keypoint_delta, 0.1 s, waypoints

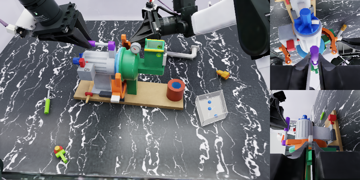R -14 363 532, -99 10 -13, 7 97 24, 9. L -133 298 434, 28 94 20, 14 -25 96, 14. Camera 483, -1 74 67, 100 2 0

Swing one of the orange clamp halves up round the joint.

R500475482501519501501500502 L500500500498503487502496513
